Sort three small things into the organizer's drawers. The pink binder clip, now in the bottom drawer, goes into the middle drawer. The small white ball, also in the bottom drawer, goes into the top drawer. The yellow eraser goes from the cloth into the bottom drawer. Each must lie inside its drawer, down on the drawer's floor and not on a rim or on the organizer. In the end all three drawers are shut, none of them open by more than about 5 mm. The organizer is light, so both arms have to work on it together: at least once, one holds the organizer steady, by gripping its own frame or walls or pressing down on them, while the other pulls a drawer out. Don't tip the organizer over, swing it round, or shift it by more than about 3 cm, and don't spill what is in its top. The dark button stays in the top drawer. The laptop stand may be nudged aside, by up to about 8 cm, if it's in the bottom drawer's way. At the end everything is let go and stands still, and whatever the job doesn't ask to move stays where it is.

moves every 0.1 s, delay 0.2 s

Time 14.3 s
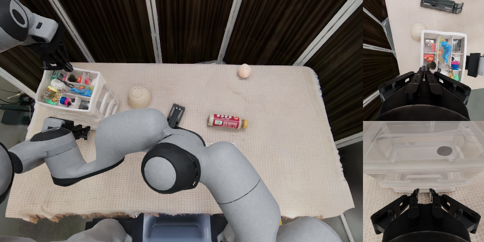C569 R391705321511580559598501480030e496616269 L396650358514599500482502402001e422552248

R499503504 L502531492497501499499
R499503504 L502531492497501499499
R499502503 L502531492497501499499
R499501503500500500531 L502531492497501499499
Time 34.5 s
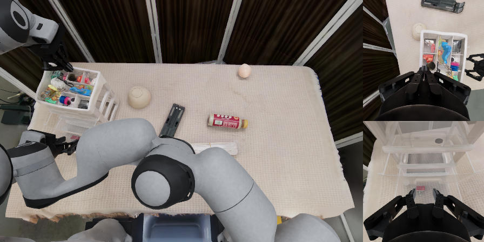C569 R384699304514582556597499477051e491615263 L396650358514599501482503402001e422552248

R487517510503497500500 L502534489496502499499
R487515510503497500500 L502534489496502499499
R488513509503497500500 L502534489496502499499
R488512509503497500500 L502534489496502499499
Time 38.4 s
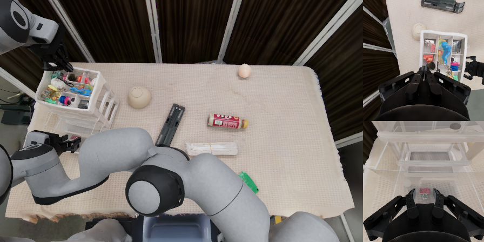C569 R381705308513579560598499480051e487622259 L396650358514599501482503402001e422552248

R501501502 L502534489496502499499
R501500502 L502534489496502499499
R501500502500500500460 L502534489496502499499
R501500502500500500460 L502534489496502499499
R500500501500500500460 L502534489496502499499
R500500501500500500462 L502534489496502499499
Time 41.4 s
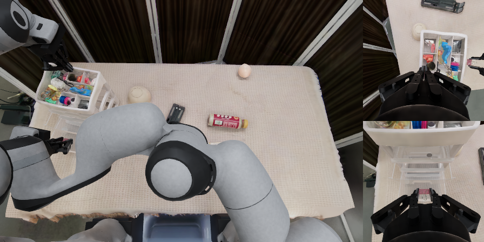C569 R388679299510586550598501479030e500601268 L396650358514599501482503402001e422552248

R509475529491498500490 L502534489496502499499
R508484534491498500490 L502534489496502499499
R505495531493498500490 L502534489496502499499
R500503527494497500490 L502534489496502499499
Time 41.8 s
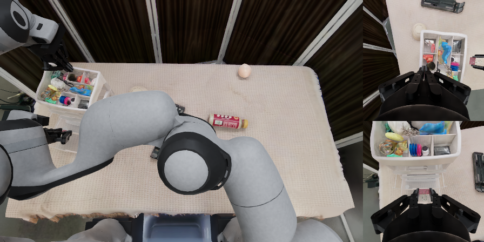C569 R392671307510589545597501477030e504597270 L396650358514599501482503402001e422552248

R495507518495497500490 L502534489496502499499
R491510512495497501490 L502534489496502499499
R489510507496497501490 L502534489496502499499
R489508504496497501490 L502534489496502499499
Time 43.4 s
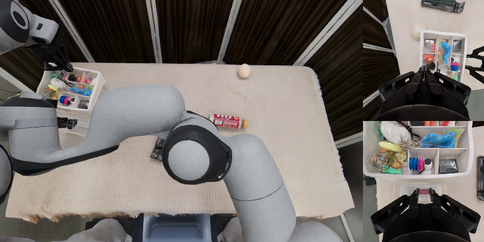C569 R392673315508592539598500480030e505601273 L396650358514599501482503402001e422552248

R502499501 L502534489496502499499
R502499501 L502534489496502499499
R502499501 L502534489496502499499
R502499501 L502535489496502499499
R502499501 L502535489496502499499
R502499501 L502535489496502499499
R502499501 L502534489496502499499
R502499500 L502534489496502499499
R502500500 L502534489496502499499
R502500500 L502534489496502499499
R502500500 L502534489496502499499
R502500500 L502534489496502499499
R502500500 L502534489496502499499
R502502499502501499490 L502534489496502499499
R502505499503501499490 L502534489496502499499
R501513500504501499490 L502534489496502499499
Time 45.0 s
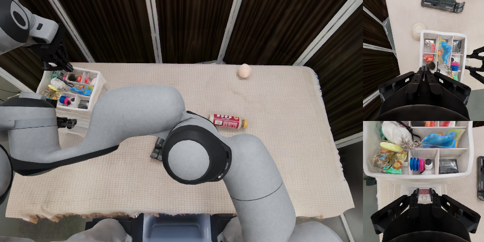C569 R392673316508591540598500480030e505601273 L396650358514599501482503402001e422552248

R501520501504502499490 L502534489496502499499
R500527503503502500490 L502535489496502499499
R499531505502502501490 L502535489496502499499
R497533506501502502490 L502534489496502499499
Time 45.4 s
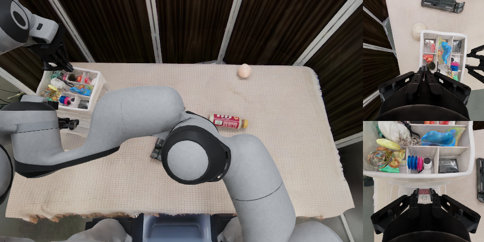C569 R394677316511590543598498481030e505602273 L396650358514599501482503402001e422552248

R495532506501502503490 L502534489496502499499
R493528503500501504490 L502534489496502499499
R492523501500501504490 L502534489496502499499
R491516499500501504490 L502534489496502499499
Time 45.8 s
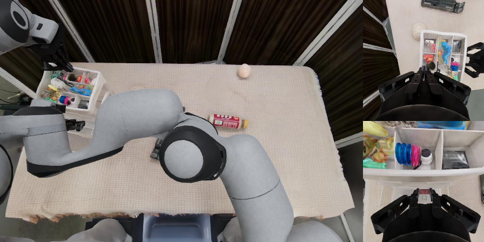C569 R396685318512589544598496481030e505605274 L396650358514599501482503402001e422552248

R492511499500502504490 L502534489496502499499
R492507499500502504515 L502535489496502499499
R492505499500502503515 L502535489496502499499
R492505500500501503515 L502534489496502499499
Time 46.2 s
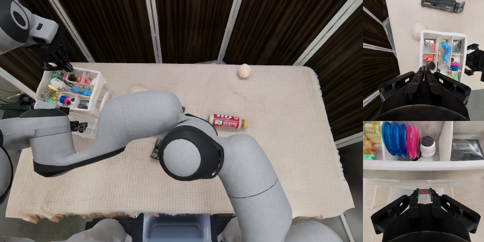C569 R395688318512589544598497481030e504606274 L396650358514599501482503402001e422552248

R492505500500501503508 L502534489496502499499
R493505500500501503500 L502534489496502499499
R495503501 L502534489496502499499
R496502501 L502534489496502499499
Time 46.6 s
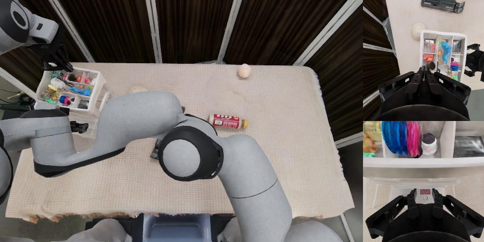C569 R394689318510589544598499480045e504607274 L396650358514599501482503402001e422552248

R498500501 L502534489496502499499
L502535489496502499499
L502535489496502499499
L502534489496502499499
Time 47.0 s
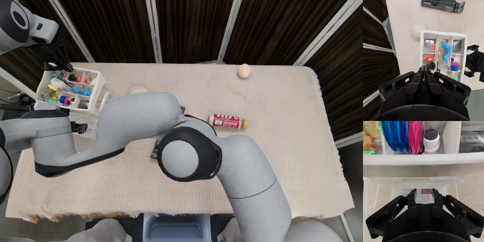C569 R393689318509590544598500480045e504607274 L396650358514599501482503402001e422552248

L502534489496502499499
L502534489496502499499
L502534489496502499499
L502535489496502499499
R500497499 L502535489496502499499
R500494498 L502535489496502499499
R499485495 L502534489496502499499
R499475492 L502534489496502499499
R499465487 L502534489496502499499
R502458483499500499500 L502534489496502499499
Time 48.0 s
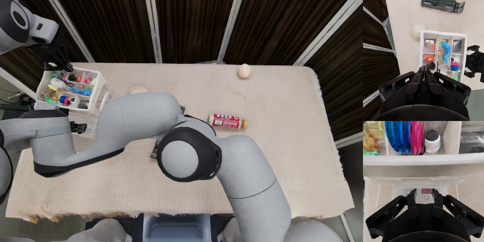C569 R392688317508590543598501480045e504606274 L396650358514599501482503402001e422552248

R505458474496501498500 L502534489496502499499
R509461466494501498500 L502534489496502499499
R510475459496500497500 L502534489496502499499
R512488455498500496500 L502534489496502499499
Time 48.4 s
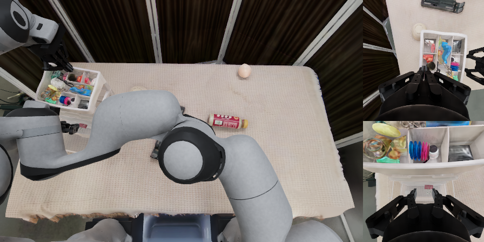C569 R389678312506591541598503479045e504603273 L396650358514599501482503402001e422552248

R513506460501501496500 L502535489496502499499
R514518468503501496500 L502535489496502499499
R514523479503501496500 L502535489496502499499
R513523490504501496500 L502534489496502499499
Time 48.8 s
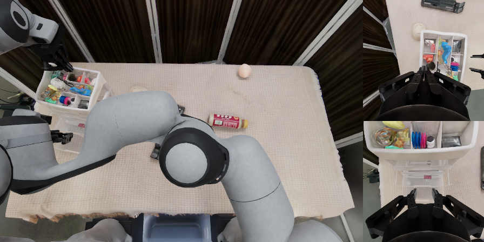C569 R388677301506592540598502480045e503601271 L396650358514599501482503402001e422552248

R511514497503501497500 L502534489496502499499
R508507499502501498500 L502534489496502499499
R506501500 L502534489496502499499
R506499500 L502534489496502499499
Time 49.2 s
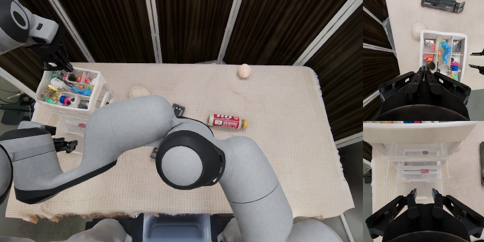C569 R390683298509591542598500479045e502602271 L396650358514599501482503402001e422552248

R505498499 L502534489496502499499
R505498499 L502535489496502499499
R505498499 L502535489496502499499
R505498500 L502535489496502499499
R505498500 L502534489496502499499
R505497501 L502534489496502499499
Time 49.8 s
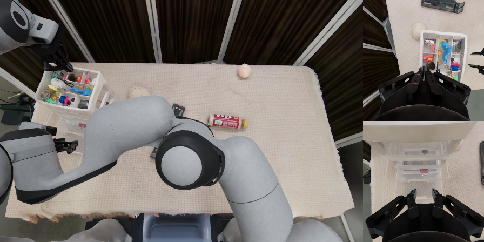C569 R390684298509590542598500479045e502602271 L396650358514599501482503402001e422552248

R505497501 L502534489496502499499
R504497501 L502534489496502499499
R502498501 L502534489496502499499
L502534489496502499499
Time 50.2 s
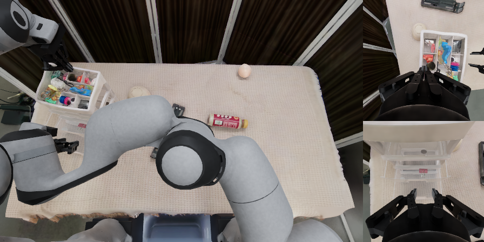C569 R391683298510590542598500479045e503601271 L396650358514599501482503402001e422552248

L502534489496502499499
L502534489496502499499
L502534489496502499499
R500502502501500500500 L502534489496502499499
R500504505502499500500 L502535489496502499499
R501506513504499500500 L502535489496502499499
R501508520505499499500 L502534489496502499499
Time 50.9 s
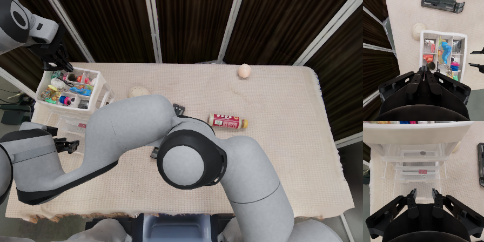C569 R392683298510590543598499479045e503601271 L396650358514599501482503402001e422552248

R502508529504499500500 L502534489496502499499
R502506536 L502534489496502499499
R501503538 L502534489496502499499
R500502539 L502534489496502499499
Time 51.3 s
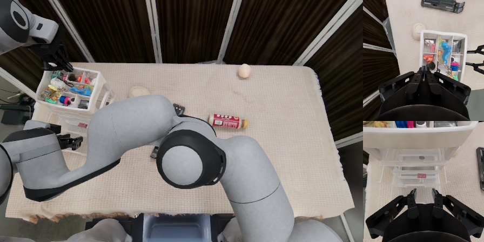C569 R394685305512587548598499478045e504601272 L396650358514599501482503402001e422552248

R498502534498497501500 L502534489496502499499
R496503528498497501500 L502534489496502499499
R493504521498497501500 L502534489496502499499
R492505517498496501500 L502534489496502499499
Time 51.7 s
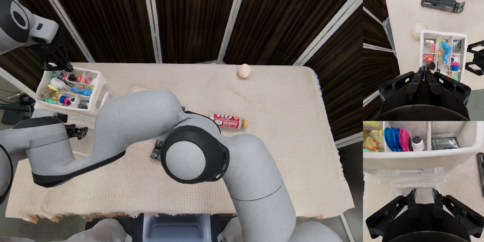C569 R397685315512587548597499477045e506602274 L396650358514599501482503402001e422552248

R491505514498496501500 L502534489496502499499
R491506513498496501500 L502534489496502499499
R491506511498496501500 L502534489496502499499
R491506512498497502500 L502535489496502499499
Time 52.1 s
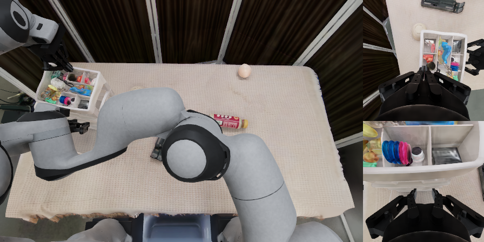C569 R398684318512587548597499477045e506602274 L396650358514599501482503402001e422552248

R490506509498497502500 L502535489496502499499
R490506506498497502500 L502535489496502499499
R486506497497495501500 L502535489496502499499
R483505489497493500500 L502535489496502499499
R473504481495485496494 L502535489496502499499
R465502475494478492494 L502535489496502499499
R457500474492471488493 L502535489496502499499
